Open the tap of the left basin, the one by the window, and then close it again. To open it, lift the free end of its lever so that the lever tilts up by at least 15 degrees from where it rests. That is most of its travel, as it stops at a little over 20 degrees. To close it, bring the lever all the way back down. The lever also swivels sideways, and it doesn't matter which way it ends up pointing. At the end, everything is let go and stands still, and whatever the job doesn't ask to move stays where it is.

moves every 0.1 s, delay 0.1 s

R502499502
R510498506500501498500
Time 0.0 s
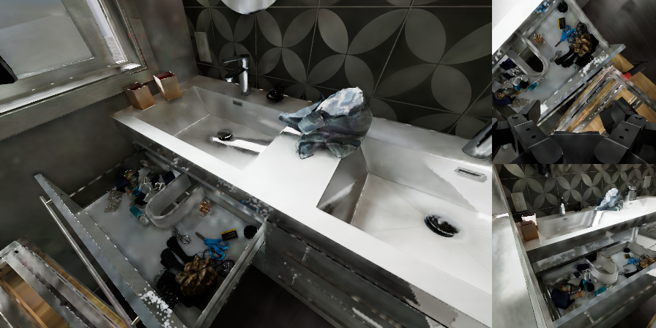C545 R433521290498600499523500403085

R520496514500503495500
R531495522500505492500
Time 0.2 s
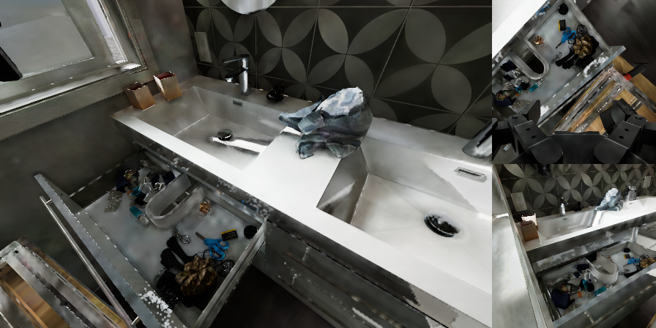C545 R435520291499600499522499403085

R541493532500506490500
R549493541501508487500
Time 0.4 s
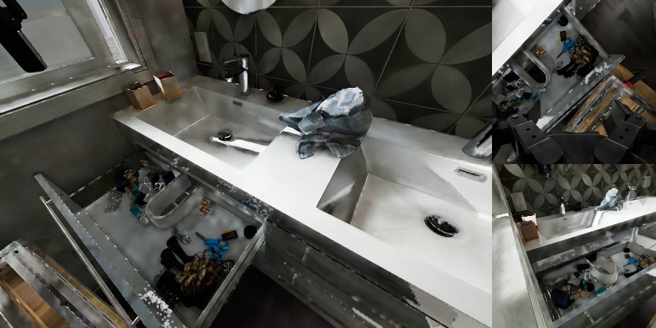C545 R441519296505600499519499402085

R555493551502509485500
R558494561504511484500
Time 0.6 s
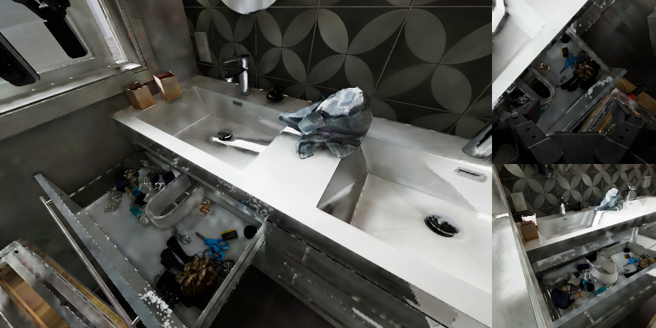C545 R450518304513599500514498401085

R559495571506512483500
R558498581509513482500
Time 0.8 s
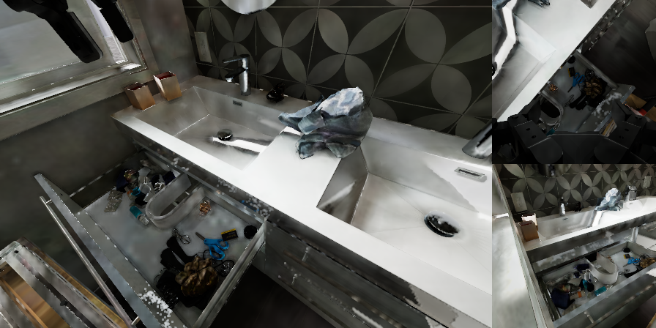C545 R461516316524597502507500400085

R554502590512514481500
R548506597515514482500
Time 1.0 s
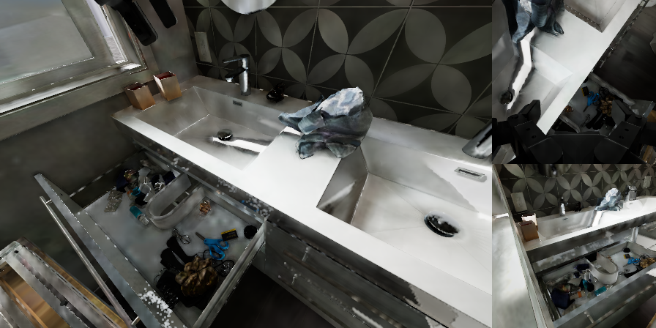C545 R472516331536593505499506400085

R539511602517515482500
R530516605520515483500
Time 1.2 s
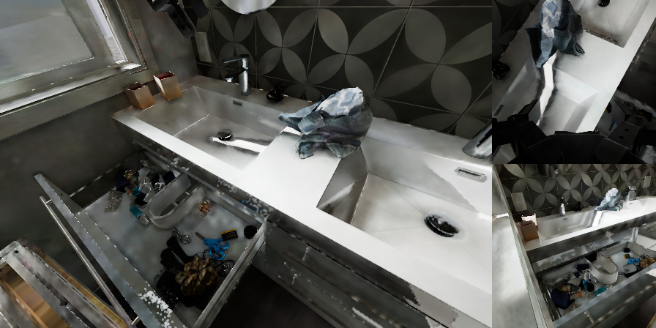C545 R480516349547588511491517402085

R518521606523515484500
R507527603525514486500
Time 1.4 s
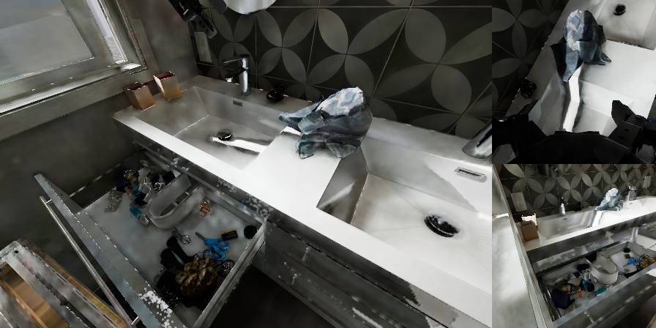C545 R485519369558580517484532406085

R495532599526513488500
R485537592528512490500
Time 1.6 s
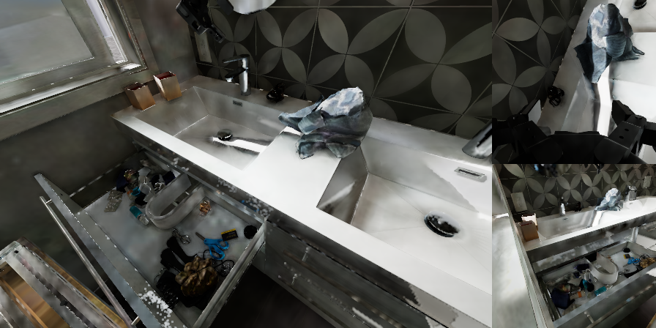C545 R486524388566571524480548415085

R475540584529511491500
R468543574529510493500
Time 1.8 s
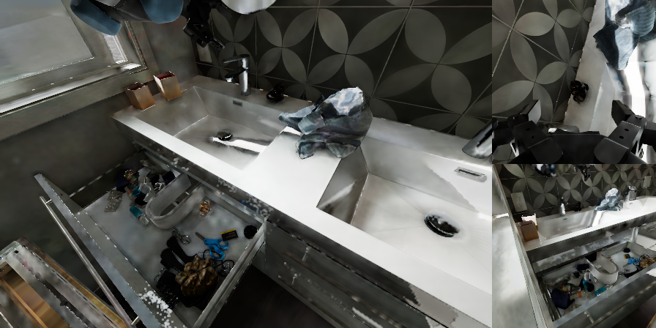C545 R483530405573561531477564427085

R462544563527509495500
R459545552526508497500
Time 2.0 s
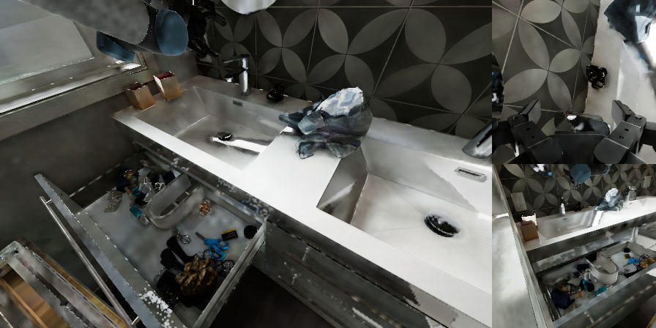C545 R477537418577552537476578442085

R458543541525507498500
R461541531523505499500
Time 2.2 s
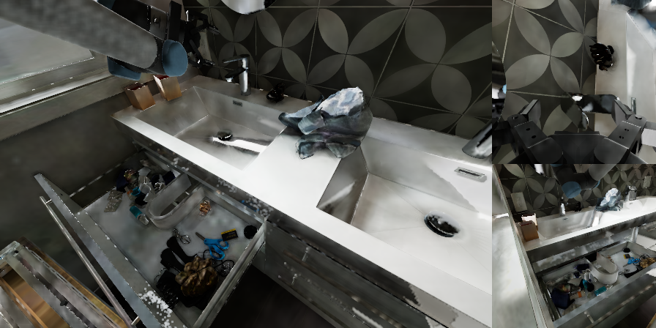C545 R469545427580543541475587457085

R464537523519504500500
R470532516515503500500
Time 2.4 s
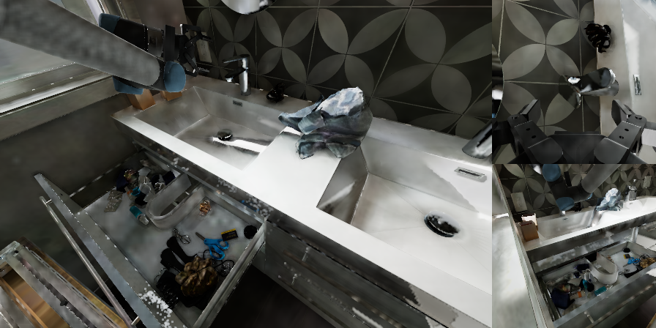C545 R462551433582537545474592471085

R477524511511502501500
R486516506507501500500
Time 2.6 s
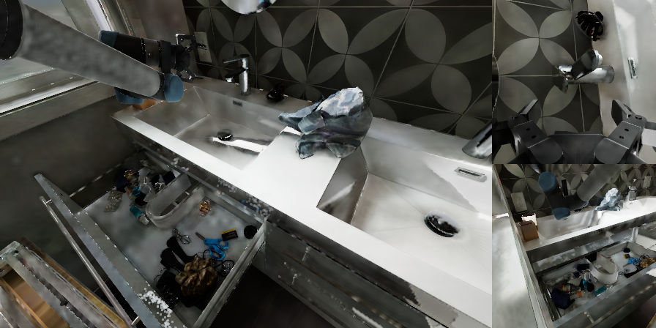C545 R457557435582533546474594480085

R493508502
R498505500
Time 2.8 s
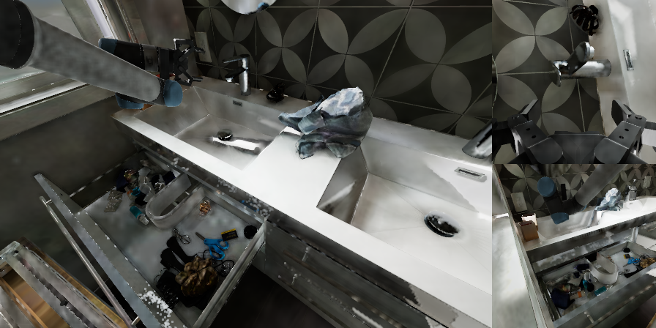C545 R455559436583531547473595485085

R499503500
R499503500
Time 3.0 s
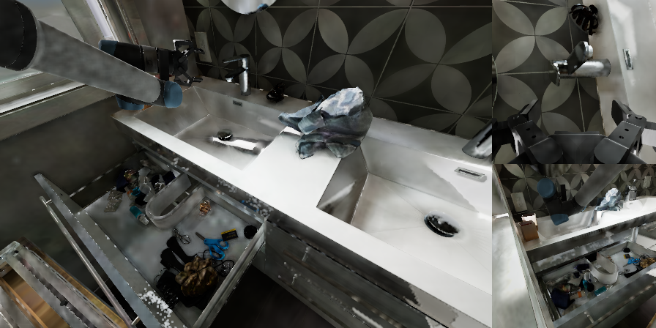C545 R454559436583530547474595485085

R499503499
R500503499
R500502499
hold
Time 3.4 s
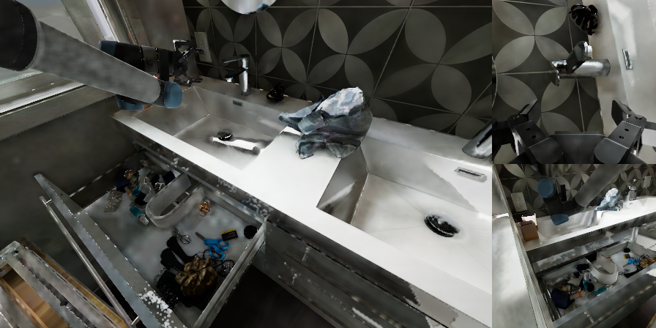C545 R454559436583530547474595485085

hold
R505499500500501501460
R511497500500501501460
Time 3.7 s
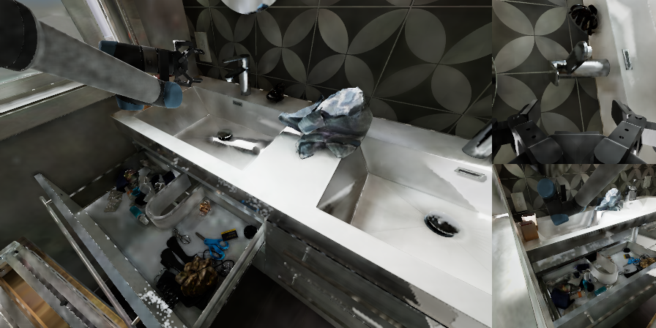C545 R454559436583531547473595485084

R515496501500501500460
R515494501500501499461
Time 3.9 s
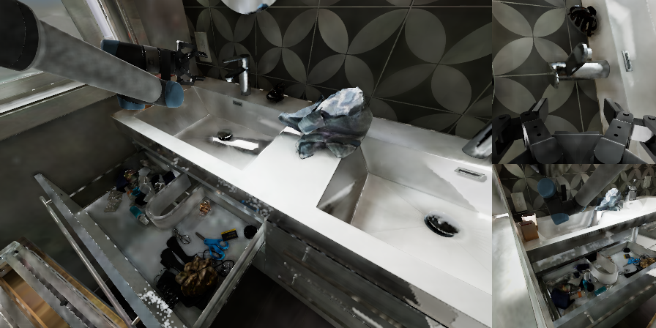C545 R456559436583531547473595485059

R515493502500501500477
R516494502500501500487
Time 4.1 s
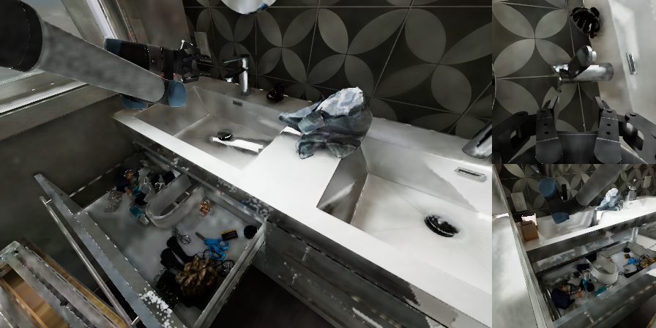C545 R459559437583531546473595485035

R516495503
R516494503
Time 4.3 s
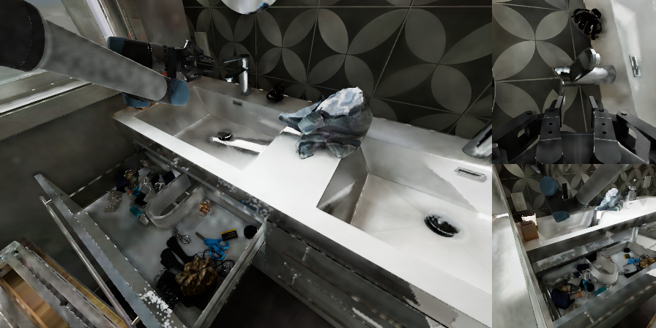C545 R462558437583531546473595485028

R516496504500501500500
R516497504
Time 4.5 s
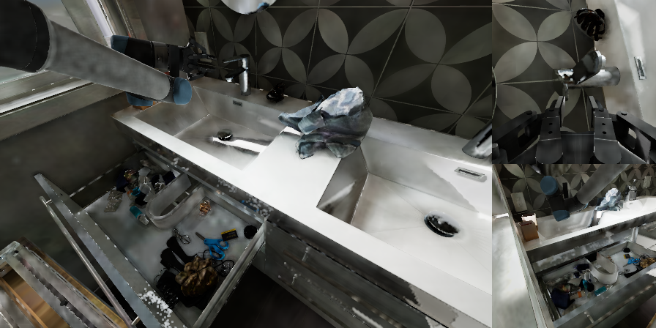C545 R464557438584531545473595485028

R516498505500502500500
R516499505
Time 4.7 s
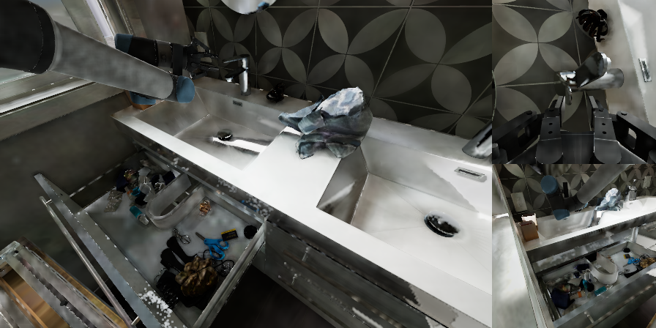C545 R467557438584531545473595485028

R515500506
R514501506
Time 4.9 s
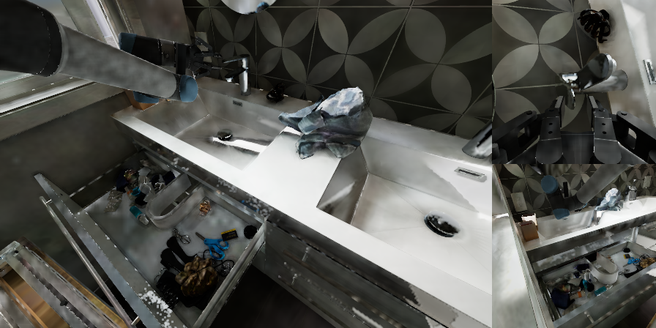C545 R469557440584531544473595485028

R510501504
R509499504
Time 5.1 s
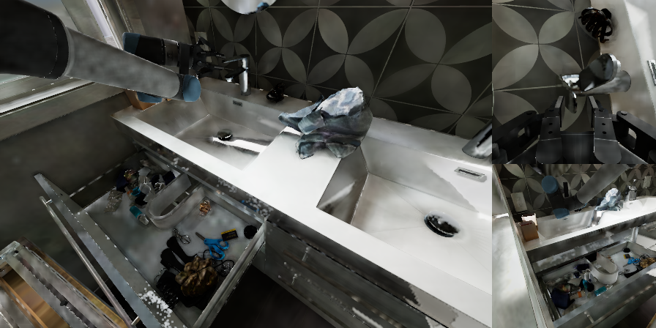C545 R472557441584531544473595485028

R508497504
R508497503
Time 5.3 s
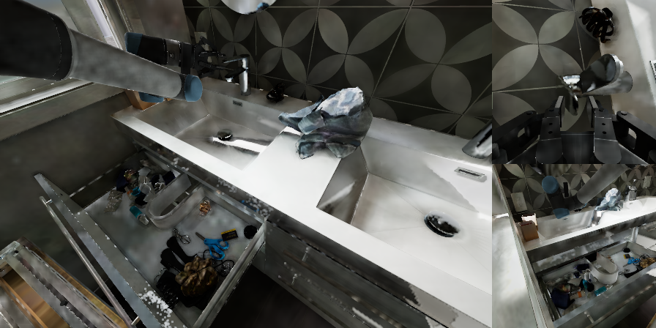C545 R473557441584531544472595485028

R507495502
R507492502
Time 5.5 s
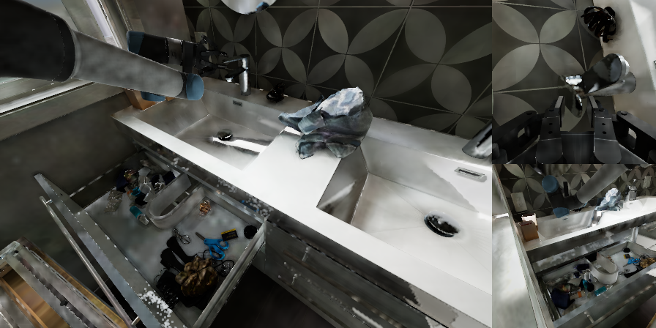C545 R474556442584531544472595485028

R506488503
R506486503
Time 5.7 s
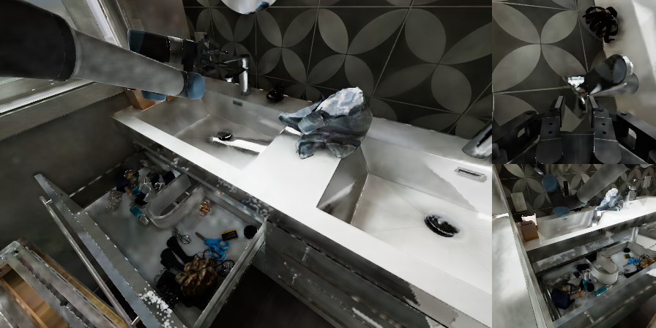C545 R475555442584531544472595485028

R505485503
R506483502
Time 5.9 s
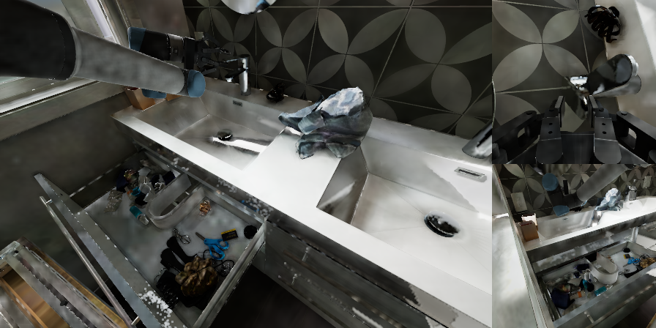C545 R476554443584532544472595485028

R505483501
R505483501
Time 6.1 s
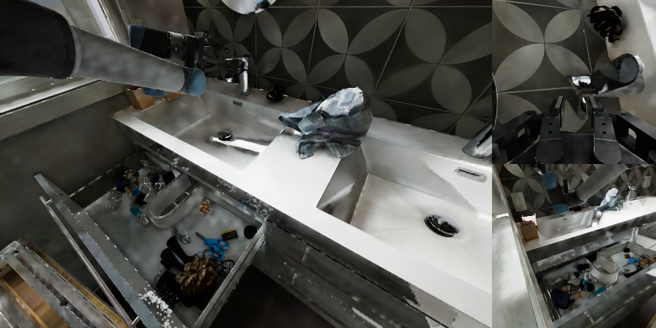C545 R476553443584532544472595484028

R503486501
R502488501
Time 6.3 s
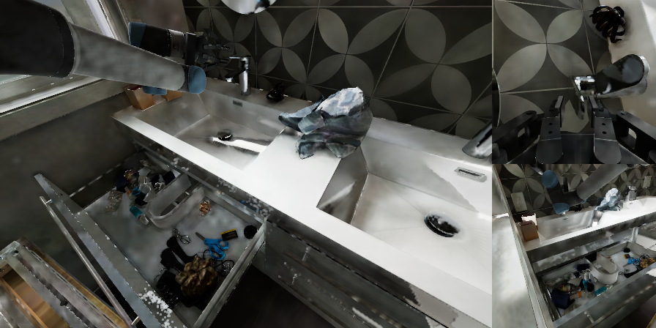C545 R477552443584532544472595484028

R502490500
R502490500
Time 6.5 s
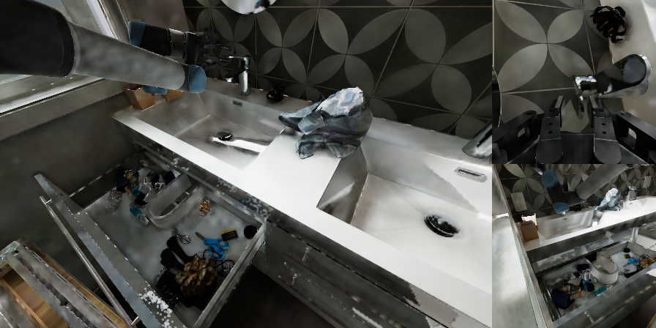C545 R477552443584532544472595484028

R501490500
R501490500
R501493500
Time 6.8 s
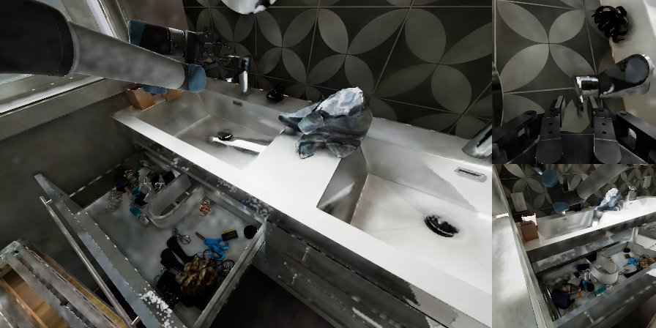C545 R477551443584532544472595485028

R501496500
R501498500
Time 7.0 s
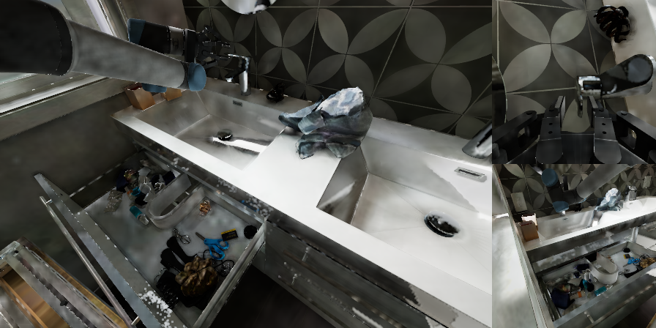C545 R477550443584531544472595485028

hold
hold
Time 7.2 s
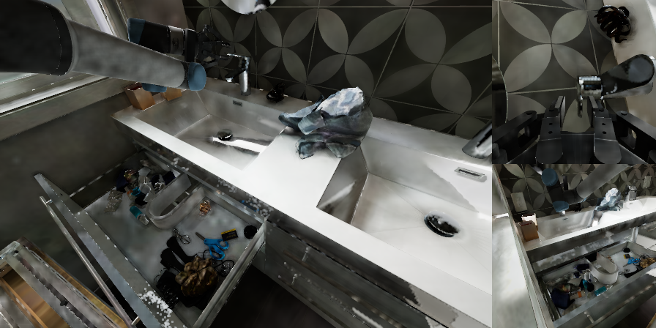C545 R477549443584531544473595485028

hold
R499505500
R499511499
R498517499
R498521499
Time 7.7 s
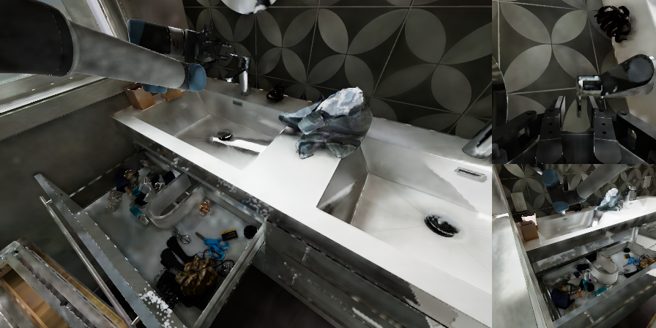C545 R477550443584531544473595486028

R497524499
R496525499
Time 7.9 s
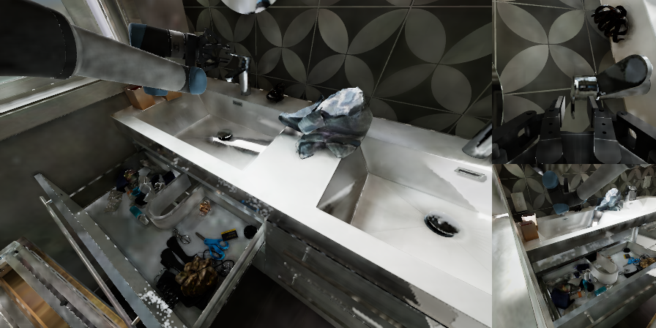C545 R477552443585530544473595486028

R495524498
R495522498
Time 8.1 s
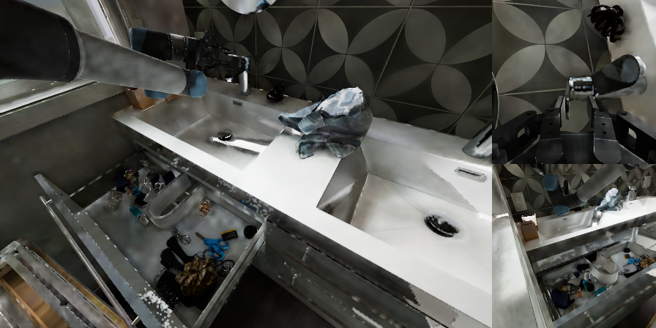C545 R477554443585530544473595487028

R496519498
R497517499
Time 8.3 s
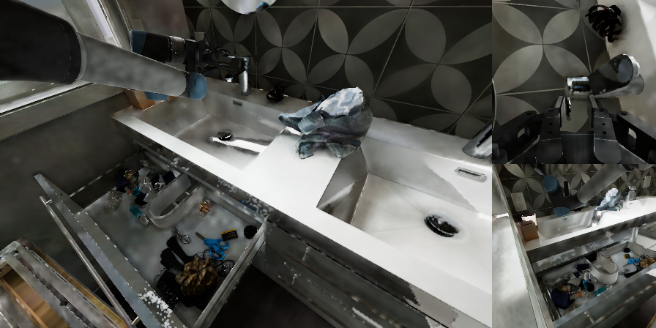C545 R476555443585530544473596487028

R497516499
R497516499
